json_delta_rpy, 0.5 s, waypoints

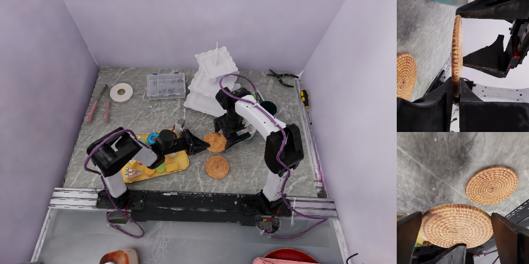R 263 -116 107, -8 -5 -100, -88 -46 10, 89. L 228 -44 107, 39 -90 -18, 15 -13 98, 7. Camera -161 -13 972, 46 1 -89, 4 -100 1

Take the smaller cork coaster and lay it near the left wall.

{"right": {"position": {"x": 0.1, "y": -0.1, "z": 0.0}, "grip": 1.00}, "left": {"position": {"x": 0.2, "y": -0.2, "z": 0.7}, "rotation": {"roll": -0.2, "pitch": 0.3, "yaw": 0.1}, "grip": 0.00}}
